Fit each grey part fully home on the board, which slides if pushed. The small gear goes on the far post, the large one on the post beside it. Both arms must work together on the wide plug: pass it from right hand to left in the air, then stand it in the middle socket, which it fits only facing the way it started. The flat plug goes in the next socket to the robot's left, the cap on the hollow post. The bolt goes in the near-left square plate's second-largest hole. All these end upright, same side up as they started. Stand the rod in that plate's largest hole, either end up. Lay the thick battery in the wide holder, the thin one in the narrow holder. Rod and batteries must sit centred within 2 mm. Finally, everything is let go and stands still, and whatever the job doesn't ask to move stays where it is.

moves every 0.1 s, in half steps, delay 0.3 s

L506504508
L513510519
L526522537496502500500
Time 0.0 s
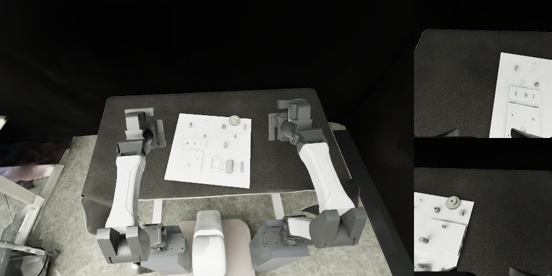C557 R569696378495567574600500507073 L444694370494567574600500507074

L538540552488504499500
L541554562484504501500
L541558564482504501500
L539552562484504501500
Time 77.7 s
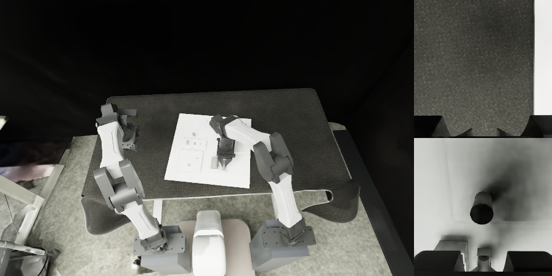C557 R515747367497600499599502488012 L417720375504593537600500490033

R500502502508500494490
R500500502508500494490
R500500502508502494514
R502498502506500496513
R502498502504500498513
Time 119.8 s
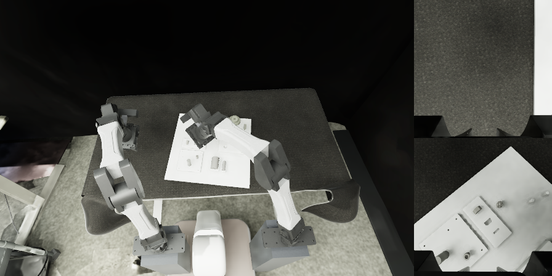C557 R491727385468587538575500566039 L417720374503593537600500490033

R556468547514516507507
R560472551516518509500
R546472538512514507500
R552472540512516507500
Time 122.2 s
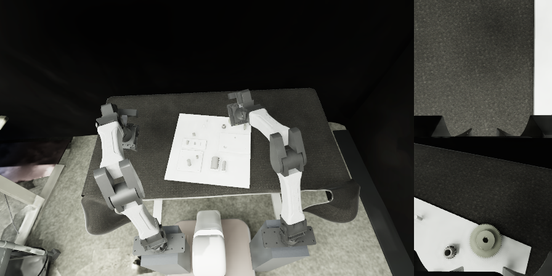C557 R534737424483576563596500527054 L417720374503593537600500490033

R492500534506496502500
R495498530506496502500
R493494524506496502500
R493490522506496502500
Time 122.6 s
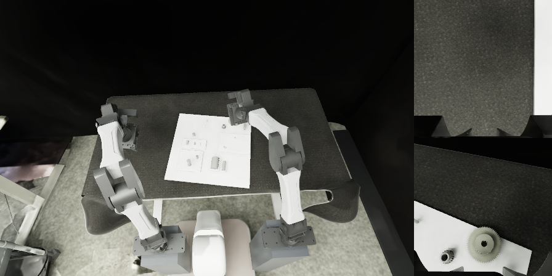C557 R534739426483576563596500526054 L417720374503593537600500490033

R493488522506496502500
R493488522506496502500
R493488522506496502500
R495492514504496502500
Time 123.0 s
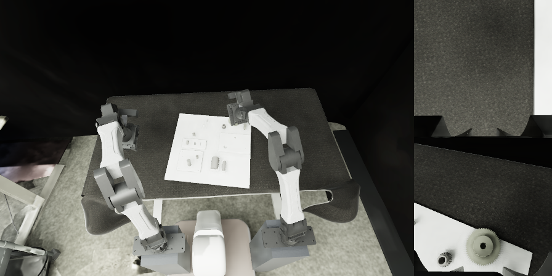C557 R534740426483576563596500526054 L417720374503593537600500490033

R498496508
R498500504
hold
hold
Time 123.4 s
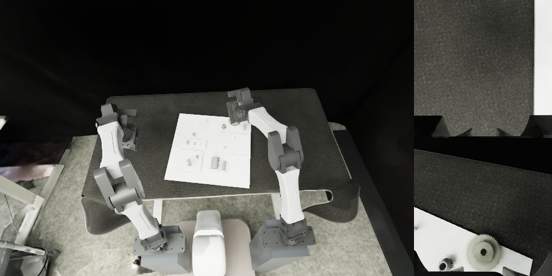C557 R534738428482574564596500527054 L417720374503593537600500490033

hold
hold
hold
R500502504
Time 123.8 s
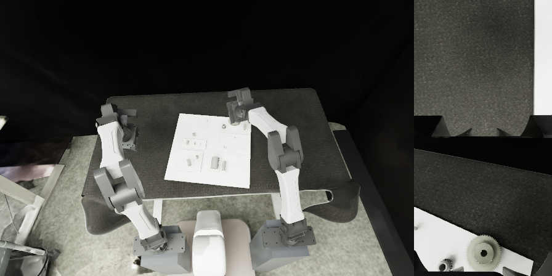C557 R533739429481574564596500528054 L417720374503593537600500490033

R498506510498500498500
R497512514
R497520514
R500520506
R500522504
R500518504
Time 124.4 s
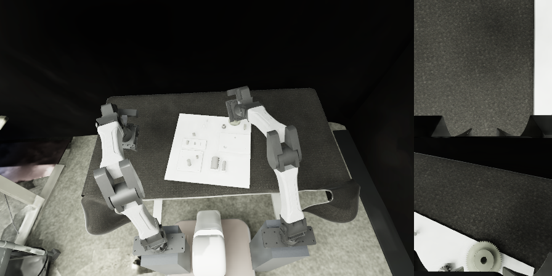C557 R533739432481574565596500528054 L417720374503593537600500490033

R500516506
R500512502
R502512502
R500514504
